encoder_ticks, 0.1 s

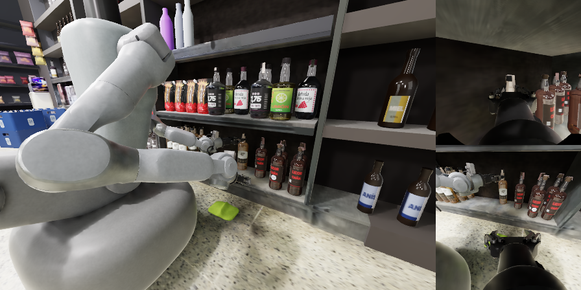R joints -107 76 56 114 8 -14 -32, 300 -342 127, 78 20 -59, 27 -96 3, 97. L joints 22 -91 34 -44 -35 -22 -14, 703 -185 228, 86 -50 1, -50 -86 0, 28. Camera -320 -655 517, 79 54 -29, 56 -83 0
827,2914,2686,3349,2140,1886,1684,97,2293,1012,2430,1552,1653,1797,1892,28

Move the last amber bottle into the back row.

827,2914,2686,3349,2140,1886,1684,97,2274,1031,2470,1519,1615,1810,1869,0
